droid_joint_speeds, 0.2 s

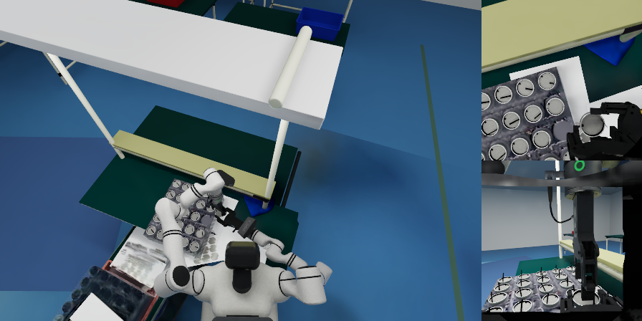R joints 9 113 -138 -99 -156 -7 176, 351 106 167, 57 80 -17, 81 -58 0, 47. L joints -78 -86 109 72 103 112 -200, 355 117 195, -1 -1 -100, -59 -81 1, 57. Camera -123 14 1387, 55 0 -84, 1 -100 1

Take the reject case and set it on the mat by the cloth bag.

[-0.18, -0.22, -0.03, -0.09, 0.03, 0.10, 0.02, 0.41, -0.14, 0.19, -0.09, -0.20, -0.09, 0.13, 0.17, 0.00]
